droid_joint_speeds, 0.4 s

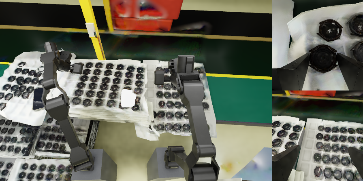R joints 0 69 72 -44 -1 0, 347 -207 268, 76 2 -65, 1 -100 -2, 86. L joints 20 131 120 -53 16 28, 529 348 99, 48 -13 -87, -22 -98 2, 43. Camera -97 -23 848, 53 -2 -85, -3 -100 1

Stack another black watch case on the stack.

[0.00, 0.00, 0.00, 0.00, 0.00, 0.00, 0.00, 0.14, -0.65, -0.84, 0.18, 0.01, 0.03, 0.57]
